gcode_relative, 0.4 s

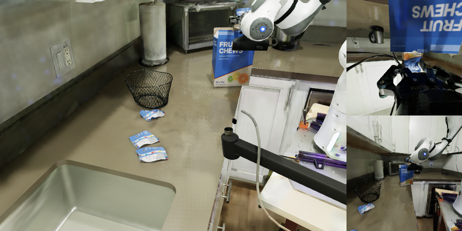R 471 -215 294, 52 -84 -12, 85 53 -1, 56. Camera 5 924 540, 50 -69 -52, -81 -59 0

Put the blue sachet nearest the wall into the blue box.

G91 G1 X0.0 Y-0.5 Z-7.1 A-0.2 B0.2 C0.4 S87.8
